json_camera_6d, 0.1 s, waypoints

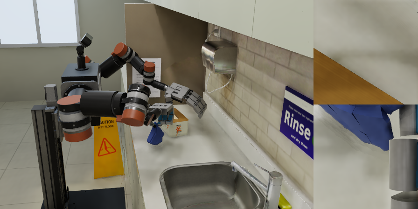R 1 122 1779, -1 95 32, -77 20 -61, 0, tips -100 -77 127, -86 -91 120, -50 -87 90, -26 -103 88. L 153 48 1977, 13 74 66, 99 -8 -11, 144, tips -104 36 147, -158 206 126, -126 220 127, -95 235 127. Camera 840, 0 -94 -34
{"right": {"position": [0.001, 0.122, 1.779], "rotation": [0.638, 0.253, -0.727, -0.770, 0.202, -0.605], "gripper": 0.000, "thumb": [-0.100, -0.077, 0.127], "index": [-0.086, -0.091, 0.120], "middle": [-0.050, -0.087, 0.090], "ring": [-0.026, -0.103, 0.088]}, "left": {"position": [0.153, 0.048, 1.977], "rotation": [0.027, -0.673, 0.739, 0.990, -0.082, -0.111], "gripper": 0.144, "thumb": [-0.104, 0.036, 0.147], "index": [-0.158, 0.206, 0.126], "middle": [-0.126, 0.220, 0.127], "ring": [-0.095, 0.235, 0.127]}}

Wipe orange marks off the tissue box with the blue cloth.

{"right": {"position": [0.002, 0.122, 1.779], "rotation": [0.631, 0.258, -0.732, -0.776, 0.200, -0.598], "gripper": 0.000, "thumb": [-0.100, -0.076, 0.127], "index": [-0.086, -0.091, 0.121], "middle": [-0.050, -0.086, 0.089], "ring": [-0.026, -0.103, 0.087]}, "left": {"position": [0.152, 0.048, 1.977], "rotation": [0.018, -0.670, 0.742, 0.991, -0.085, -0.102], "gripper": 0.144, "thumb": [-0.103, 0.037, 0.147], "index": [-0.158, 0.207, 0.126], "middle": [-0.126, 0.220, 0.127], "ring": [-0.095, 0.235, 0.127]}}
